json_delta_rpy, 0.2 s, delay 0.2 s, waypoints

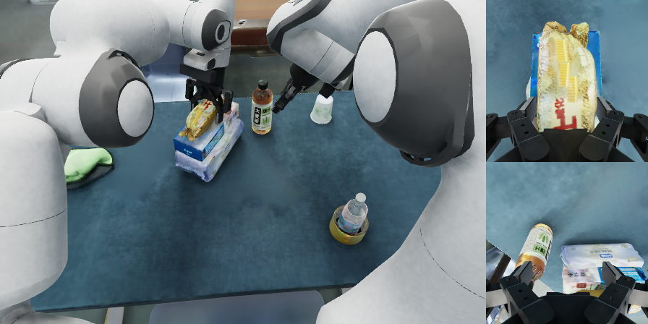R 589 -183 218, 22 36 -91, -84 54 0, 85. L 609 29 161, -29 19 -94, 54 84 0, 72. Camera -77 -28 799, 62 -4 -78, -8 -100 -1

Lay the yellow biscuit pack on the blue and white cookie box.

{"right": {"position": {"x": 0.0, "y": -0.1, "z": 0.0}, "rotation": {"roll": 0.0, "pitch": -0.1, "yaw": -0.1}}, "left": {"position": {"x": -0.1, "y": 1.0, "z": 3.3}, "rotation": {"roll": -0.1, "pitch": 0.1, "yaw": -0.1}, "grip": 1.00}}
